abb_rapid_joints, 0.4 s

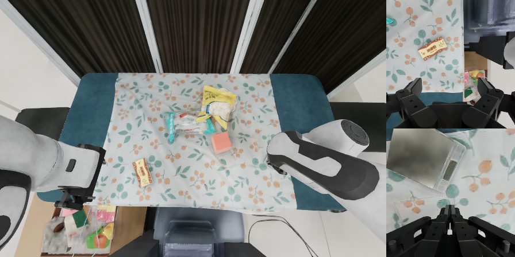R joints 1 6 -12 -147 21 149 21, 432 -327 90, 0 17 -99, -99 11 2, 2. L joints -1 -40 0 -153 1 111 46, 325 247 306, -4 2 -100, -100 4 4, 85. Camera 282 -25 761, 40 3 -92, 2 -100 -2
T_ROB_R: MoveAbsJ [0.5,6.0,-12.4,-146.8,21.5,149.0,20.8], vmax, fine, tool0;
T_ROB_R: g_MoveTo 1.5;
T_ROB_L: MoveAbsJ [-0.8,-40.0,-0.5,-153.4,1.0,111.5,45.8], vmax, fine, tool0;
T_ROB_L: g_MoveTo 85.0;

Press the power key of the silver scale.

T_ROB_R: MoveAbsJ [0.0,10.4,-11.8,-144.6,25.1,151.2,16.9], vmax, fine, tool0;
T_ROB_R: g_MoveTo 0.3;
